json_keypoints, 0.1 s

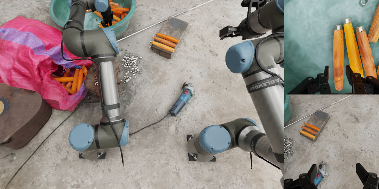R 376 -349 433, 50 1 -87, 0 -100 -1, 88. L 856 287 57, 0 0 -100, 92 -39 0, 42. Camera -176 16 977, 45 1 -89, 2 -100 -1
{"right": {"points": [316.2, -349.8, 537.3, 376.0, -294.8, 433.8, 376.0, -402.3, 432.6]}, "left": {"points": [856.4, 287.0, 177.4, 884.6, 274.7, 57.4, 828.0, 298.8, 57.4]}}

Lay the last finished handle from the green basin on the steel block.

{"right": {"points": [316.2, -349.8, 537.3, 376.0, -294.8, 433.9, 376.0, -402.4, 432.6]}, "left": {"points": [855.9, 286.0, 153.3, 884.2, 274.0, 33.3, 827.4, 297.5, 33.4]}}
